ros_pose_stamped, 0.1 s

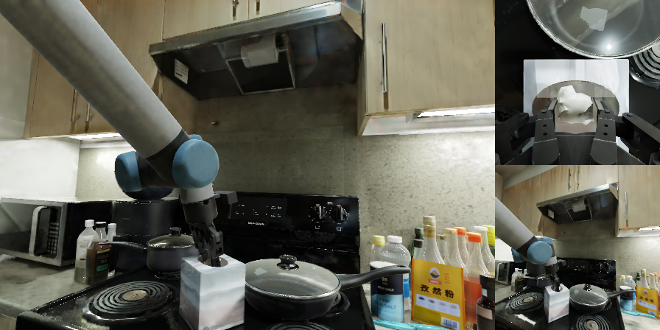R 434 -134 126, 19 -18 -97, -71 -71 0, 39. Camera -132 -323 303, 98 19 10, 18 -98 3
pose: {position: {x: 0.4336, y: -0.1339, z: 0.1265}, orientation: {x: 0.916, y: -0.380, z: 0.122, w: 0.048}}
gripper: {position: 0.0387}

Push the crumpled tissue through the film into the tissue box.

pose: {position: {x: 0.4335, y: -0.1339, z: 0.1265}, orientation: {x: 0.916, y: -0.380, z: 0.121, w: 0.048}}
gripper: {position: 0.0053}
